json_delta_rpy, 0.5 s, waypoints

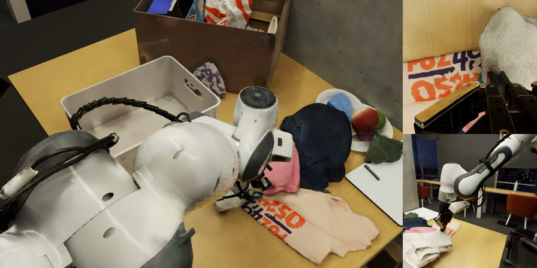R 680 184 109, 11 11 -99, -5 99 10, 9. Camera 228 -278 959, 39 57 -72, 83 -56 0

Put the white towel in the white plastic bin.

{"arm": {"position": {"x": -104.0, "y": -52.9, "z": 78.6}, "rotation": {"roll": -7.2, "pitch": 12.3, "yaw": 2.1}, "grip": 0.00}}
